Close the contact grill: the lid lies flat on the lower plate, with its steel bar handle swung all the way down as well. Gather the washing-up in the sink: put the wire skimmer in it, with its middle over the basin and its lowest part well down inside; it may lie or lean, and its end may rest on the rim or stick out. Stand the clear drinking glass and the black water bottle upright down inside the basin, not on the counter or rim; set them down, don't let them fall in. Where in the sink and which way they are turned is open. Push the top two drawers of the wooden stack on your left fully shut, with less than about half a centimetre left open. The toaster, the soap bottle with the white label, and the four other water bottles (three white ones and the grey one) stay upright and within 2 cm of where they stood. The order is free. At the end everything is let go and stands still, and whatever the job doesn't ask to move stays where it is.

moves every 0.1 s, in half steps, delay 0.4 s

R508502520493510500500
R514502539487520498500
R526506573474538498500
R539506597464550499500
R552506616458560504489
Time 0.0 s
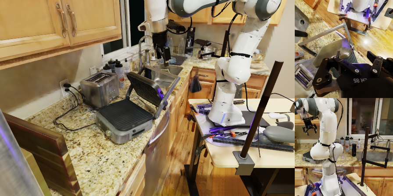C528 R521561454517596524533517407083e625493468

R560506625455566507489
R562512626457568516483
R557518625458568521493
R548534618462568529488
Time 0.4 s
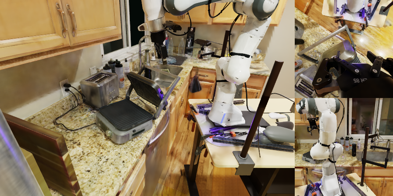C528 R522563465522597511517507402083e626493469

R541544614465568534494
R527552586474568540495
R515552561481568543500
R507540525486570544500
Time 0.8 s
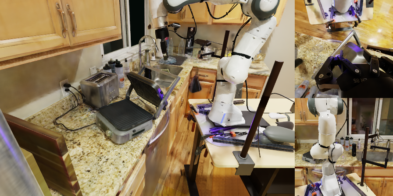C528 R529565487517597484482487403066e634494472

R503528502488572543500
R502516487488568541500
R503508482489562539500
R499514477493546530500
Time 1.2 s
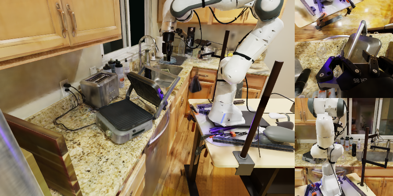C528 R532573505492595470454470417060e644496470

R495524476495532521500
R495518479497520515500
R496508485499512509500
R497496490498508506500
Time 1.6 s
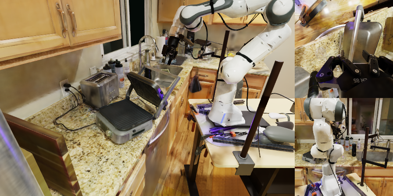C528 R531577506466590472437456436060e655501465

R499488492498506506500
R499486492498506506500
R497486493498506506500
R502490494499504504500
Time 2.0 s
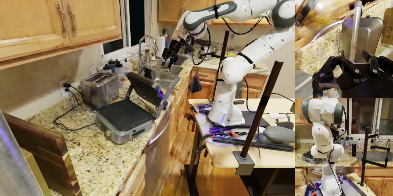C528 R530582504459588474434452442060e660504462

R504494495
R505498496
hold
hold
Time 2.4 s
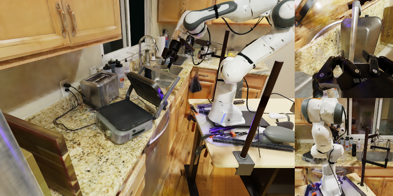C528 R530581504458587474434451444060e660504462

hold
hold
hold
hold
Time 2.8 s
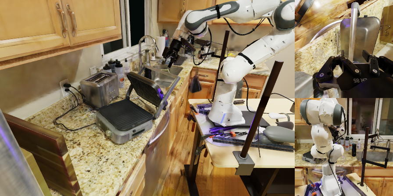C528 R530580503456586475434450444060e661505461

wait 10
R485522494
R473542486
R465560480
R463570476
R469564478
R476552482
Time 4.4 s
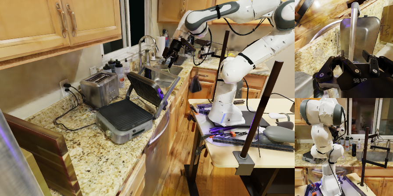C528 R530580503456586475433450445060e661505461

R484534488502496501460
R490518493500496503460
R495508494500496503460
R497504493500496503460
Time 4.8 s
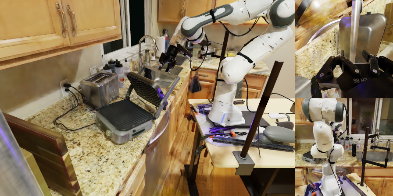C528 R525589500457587475432451446060e656502464

R500502493500496503472
R500504493500496503479
R502504494500496503479
R502506494500496503479
